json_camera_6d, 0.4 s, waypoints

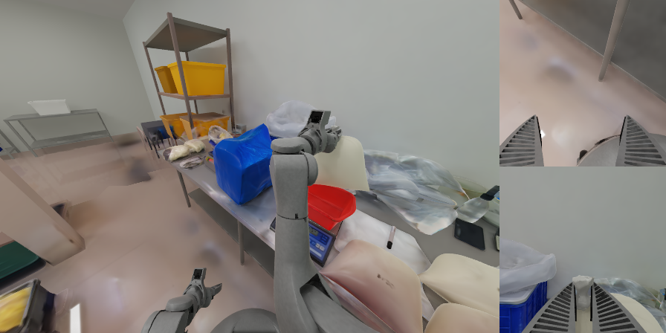R 328 -134 541, 73 -33 60, 68 33 -65, 22. L -206 584 684, 0 48 87, 100 1 0, 119. Base. Camera 622, 0 -86 -51
{"right": {"position": [0.328, -0.134, 0.541], "rotation": [-0.014, -0.886, -0.464, 0.684, 0.330, -0.650], "gripper": 0.022}, "left": {"position": [-0.206, 0.584, 0.684], "rotation": [0.012, -0.875, 0.485, 1.000, 0.013, -0.003], "gripper": 0.119}, "base": [0.000, 0.000, 0.000]}

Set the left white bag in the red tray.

{"right": {"position": [0.311, -0.128, 0.577], "rotation": [-0.025, -0.877, -0.480, 0.638, 0.356, -0.683], "gripper": 0.000}, "left": {"position": [-0.206, 0.583, 0.683], "rotation": [0.012, -0.875, 0.484, 1.000, 0.013, -0.003], "gripper": 0.119}, "base": [0.000, 0.000, 0.000]}
